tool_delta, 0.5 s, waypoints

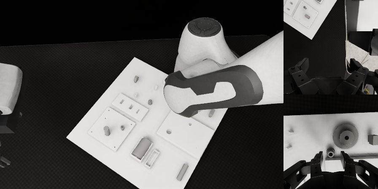R 132 719 391, 0 100 0, 82 0 -58, 38. L -243 449 167, 1 100 0, 2 0 -100, 85. Camera 771, 0 87 50, 100 0 0

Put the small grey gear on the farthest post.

R499498512500500500501
